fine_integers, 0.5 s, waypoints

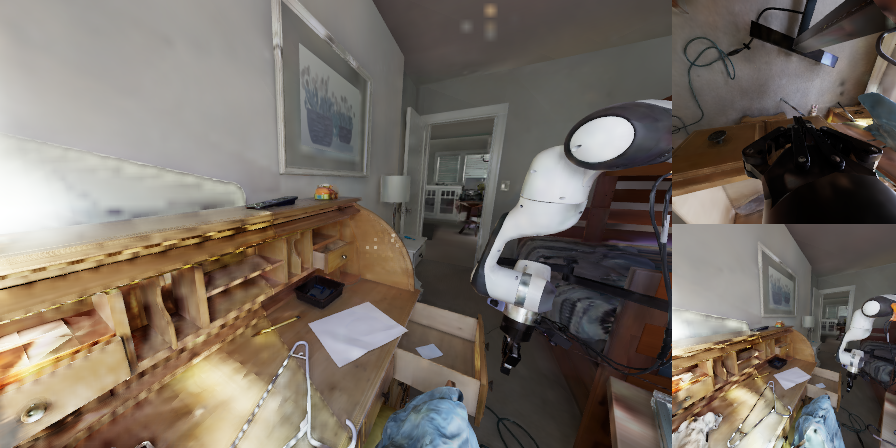R 333 -156 107, 2 22 -97, -28 94 21, 1. Camera 253 605 688, 74 -64 -21, -65 -76 0
33301,-15604,10750,-4323,30373,3377,63

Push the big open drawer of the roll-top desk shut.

34284,-16307,9706,-4470,30164,3139,9
